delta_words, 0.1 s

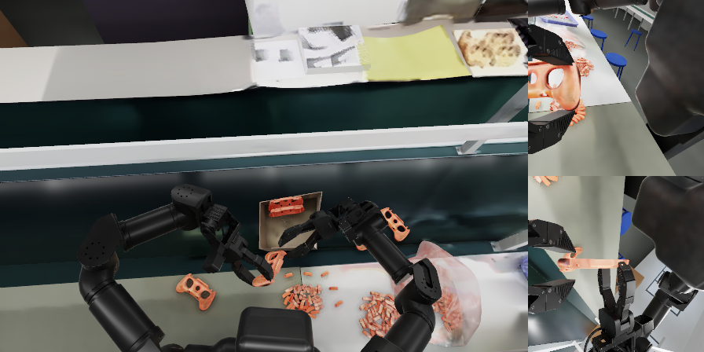R 83 1042 277, -83 28 -48, -54 -60 59, 43. L 10 1026 176, 62 60 -51, -70 72 -1, 68. Camera 1287, 1 89 46, 100 -1 0

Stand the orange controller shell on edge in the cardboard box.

R left 7 down 5 near 5 tipaway 0 open 1 L away 1 tipaway 0 close 18
